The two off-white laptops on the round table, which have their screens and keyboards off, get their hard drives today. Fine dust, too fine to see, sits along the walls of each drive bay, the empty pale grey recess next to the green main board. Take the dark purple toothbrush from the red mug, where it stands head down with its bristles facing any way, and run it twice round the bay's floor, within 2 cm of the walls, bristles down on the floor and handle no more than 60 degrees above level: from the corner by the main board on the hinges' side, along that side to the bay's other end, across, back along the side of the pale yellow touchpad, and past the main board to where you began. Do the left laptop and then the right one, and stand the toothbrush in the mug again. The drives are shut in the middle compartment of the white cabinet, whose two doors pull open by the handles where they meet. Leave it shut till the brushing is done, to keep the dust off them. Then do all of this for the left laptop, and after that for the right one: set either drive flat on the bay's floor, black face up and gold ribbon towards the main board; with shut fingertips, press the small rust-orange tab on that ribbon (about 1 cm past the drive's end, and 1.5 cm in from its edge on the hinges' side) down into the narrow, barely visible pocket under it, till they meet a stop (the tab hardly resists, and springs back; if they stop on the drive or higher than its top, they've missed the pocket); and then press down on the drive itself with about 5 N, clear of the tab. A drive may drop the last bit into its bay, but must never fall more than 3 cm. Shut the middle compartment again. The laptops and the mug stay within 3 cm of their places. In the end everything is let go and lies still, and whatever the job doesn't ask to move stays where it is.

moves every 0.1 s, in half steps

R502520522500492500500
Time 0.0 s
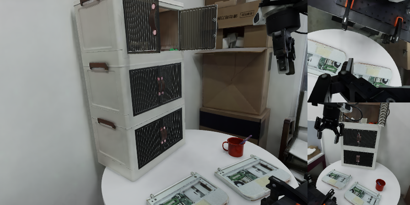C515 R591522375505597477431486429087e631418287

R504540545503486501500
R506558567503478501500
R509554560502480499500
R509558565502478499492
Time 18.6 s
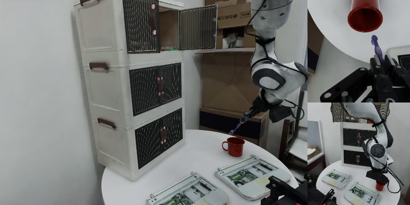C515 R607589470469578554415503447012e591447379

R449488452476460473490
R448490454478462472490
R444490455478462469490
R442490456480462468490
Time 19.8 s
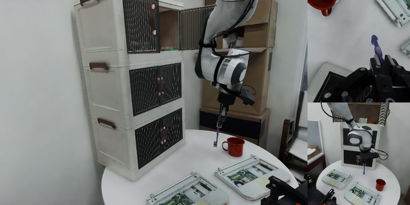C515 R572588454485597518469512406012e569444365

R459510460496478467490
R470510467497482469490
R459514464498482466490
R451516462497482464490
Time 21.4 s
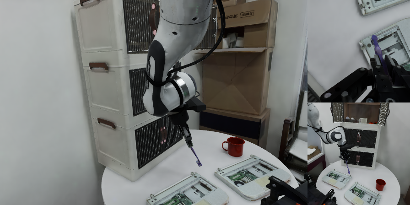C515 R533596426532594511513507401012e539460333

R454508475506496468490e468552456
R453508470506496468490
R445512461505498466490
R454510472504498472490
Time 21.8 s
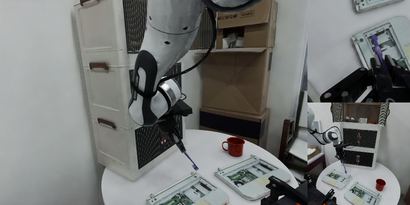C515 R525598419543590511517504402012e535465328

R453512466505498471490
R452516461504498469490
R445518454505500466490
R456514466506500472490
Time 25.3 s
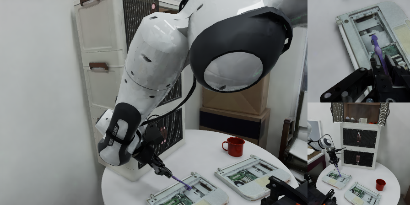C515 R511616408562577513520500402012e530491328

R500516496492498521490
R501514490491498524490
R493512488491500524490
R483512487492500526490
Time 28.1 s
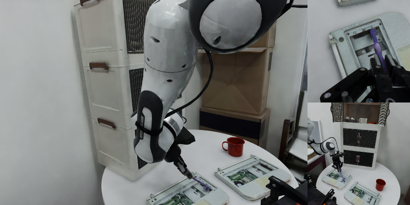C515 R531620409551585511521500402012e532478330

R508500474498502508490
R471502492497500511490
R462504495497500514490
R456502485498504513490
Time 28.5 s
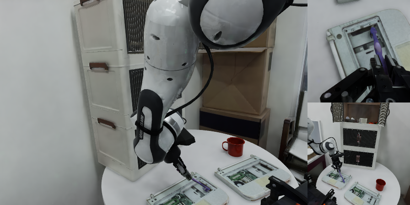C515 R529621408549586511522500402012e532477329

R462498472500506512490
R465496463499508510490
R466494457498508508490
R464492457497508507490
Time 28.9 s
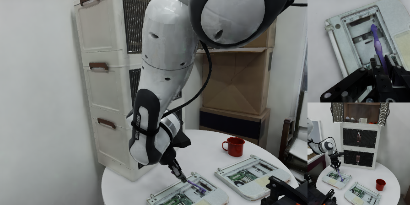C515 R524621405547587511521501402012e532477329

R463490455497506507490
R462490458496506509490
R466490460496504509490e503476489
R476490465497504507490
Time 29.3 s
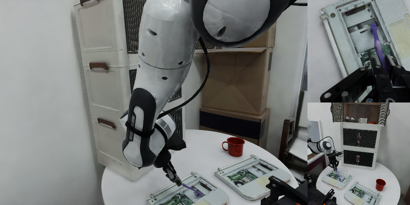C515 R519622401546588510521501402012e532477327

R481490469497504507490
R483488473499504506490
R484488474499504506490
R485488476499504506490
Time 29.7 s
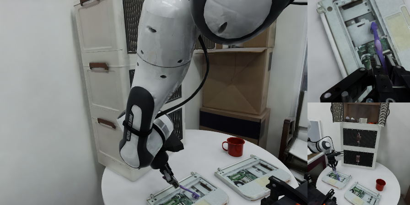C515 R516622399544589510520501402012e532476327

R497488480499502506490
R508488486497500507490
R511488488500498507490
R513488490500498507490
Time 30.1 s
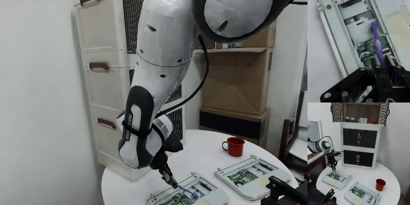C515 R515622399544589510520501402012e532476327

R511488488500498507490
R510488489497498507490
R509488488497498507490
R507488489497498507490
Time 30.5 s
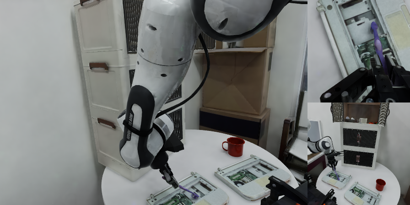C515 R515621399543590510521501402012e532475327

R509488488
R511492488
R511496491
R506500494
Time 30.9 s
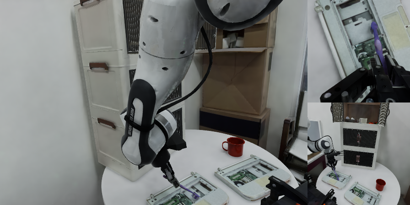C515 R516619397541591509521500402012e533472326

R503504498
R498504501
R498504504
R498504504
R499504506
R499504506
R499504506
R499504506
R499504506
R499504506
R471514518498500508490
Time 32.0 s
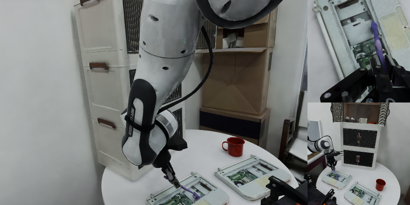C515 R516620397541591509521500402012e533472327

R445524529495500519490
R447524528494498518490
R462516533493500516490
R477506538492502514490
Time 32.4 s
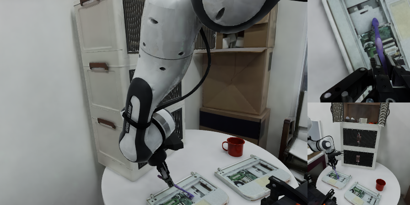C515 R511621401534594508521500402012e533473330

R479502541494502513490
R479500541494502513490
R478506540494502509490
R480512536493502504490
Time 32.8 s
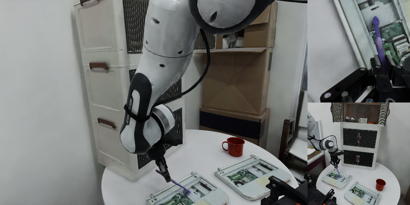C515 R508620407529596506520500402012e534474335

R481512523495500503490
R489510512495500503490
R517504501
R546496498495500503490
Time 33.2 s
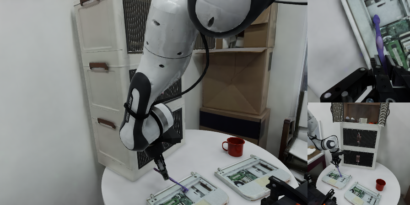C515 R507621410527596505519500402012e535475338

R555498506495500503490
R564496512
R558492514
R549488514496502505490e521468534
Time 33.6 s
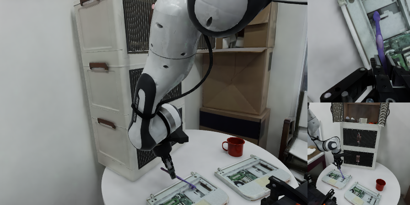C515 R515622414527596505519500402012e536474340

R541486512496502505490e523466533
R537486510496500505490
R536486508495500503490
R537486510
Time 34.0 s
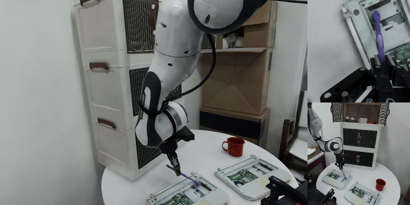C515 R521622418526596505518500402012e537473344

R541486512
R543486516495498503490
R538486512
R539488514
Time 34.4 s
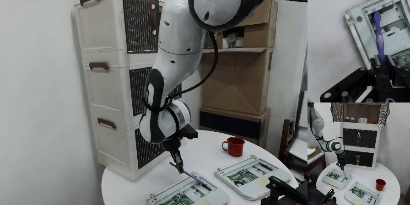C515 R523621420525597503517499402012e539472347

R535488485
R532488457498498501490
R541492444
R550494436
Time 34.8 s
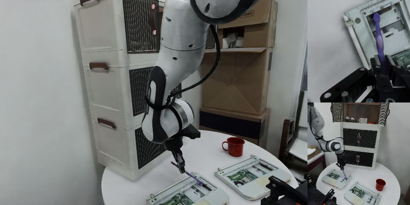C515 R525621418523597505518500402012e540469347

R553494434
R554494436493500497490
R560496430493500497490
R560494430493500497490
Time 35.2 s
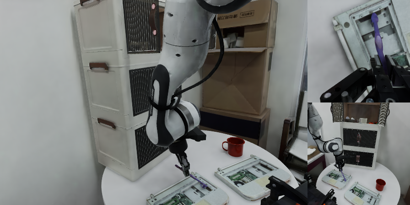C515 R528621412523597505519500402012e540466345

R554496439494500499490
R546500448493500497490e512472500
R508502471495500503490
R475504490495500508490
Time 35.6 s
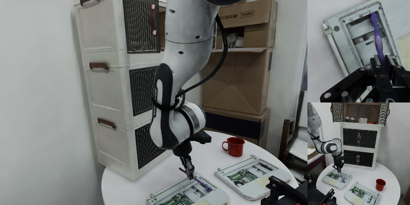C515 R531621408522597504519500402012e541464344

R462504500496500509490
R456502490496502509490
R459500479497502507490
R459498469497504507490
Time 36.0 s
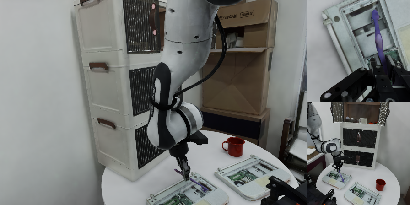C515 R526621407519598504519500402012e541464345

R458498463498506504490
R457496461498506504490
R457494461498506504490
R457494461498504504490
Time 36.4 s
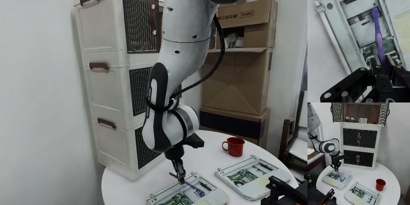C515 R521622403517598503519500402012e540464343

R457492461496504505490
R458492463496504505490
R459492464496504505490
R473490472496502505490
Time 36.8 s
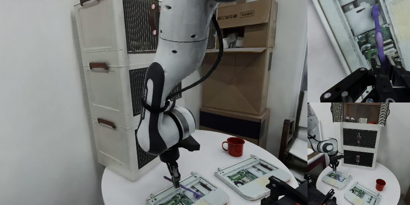C515 R515622399515599502519499402012e539465342

R486486478497498507490
R481496507496498505490
R471504532
R464504548495496503490
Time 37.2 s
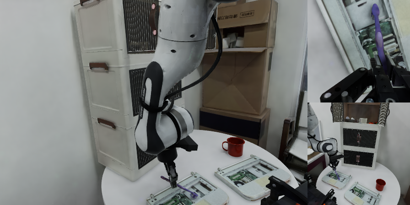C515 R512622401513599502519500402012e540465343

R464506555495496503490
R469506557
R473506555496496498490
R482504535497498499490
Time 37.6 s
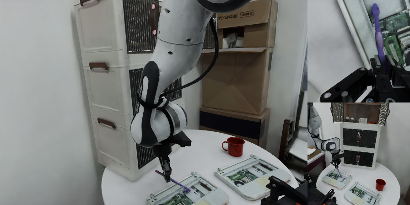C515 R507622408510599502519500402012e540468346

R490500518e510506524
R502500496498498501490e512492519
R509496488
R513458487497502502490
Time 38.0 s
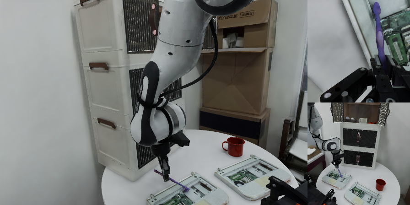C515 R507622409509600502519500402012e541468348

R519422486
R518422487
R516432488
R518454484
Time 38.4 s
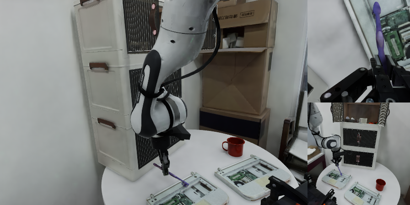C515 R506615410507600502518500402012e543462347

R521474485497498495490
R521484485497498495490
R516488488
R509488492
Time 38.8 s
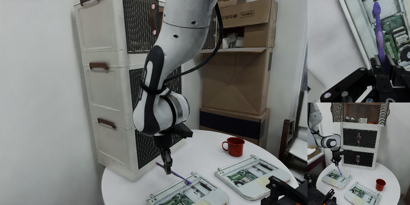C515 R509613408509600501519499402012e544460347

R502490496
R497494499
R496498500
R497502502
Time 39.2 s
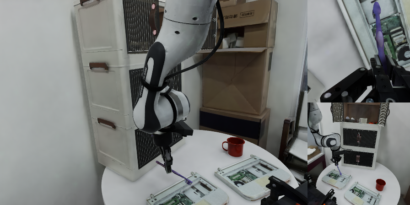C515 R509611408509600500519499402012e545458347

R498504501
R498506501
R498506501
R498506501
R497506499
R497506499
R497504502
R498504504
R498504504
R498504504
R498504504
R498504504
R486522511500508504490
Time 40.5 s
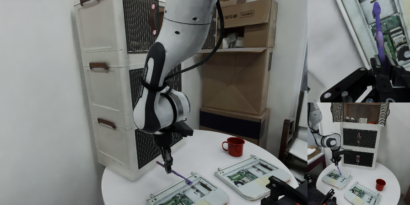C515 R509612407509600500518498402012e545459347

R473538521503516508490
R471544525501522513490
R475544527501526516490
R481536526501524521490
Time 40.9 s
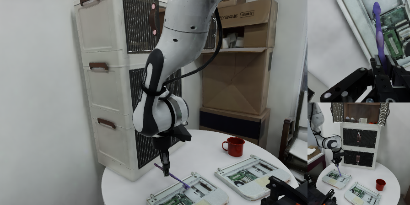C515 R507617410505600499509498400012e545462351

R485526526500522523490
R487518517499516522490
R489514509500508519490
R515506512503502512490
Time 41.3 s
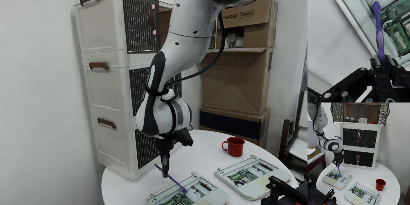C515 R506620412496600498500498400012e548464357

R540502515503500505490
R554498518
R560494517
R555490517
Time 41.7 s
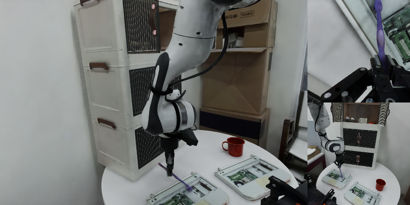C515 R511621415496600498500498400012e550464360

R549486519502498503490e526478519
R544484518e526478519
R544482518
R544482518
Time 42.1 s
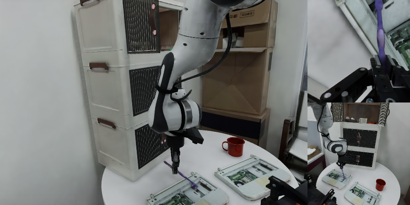C515 R517621419495600498499498400012e553464364

R544482518
R547482518502496503490
R548482520502496503490
R543482516
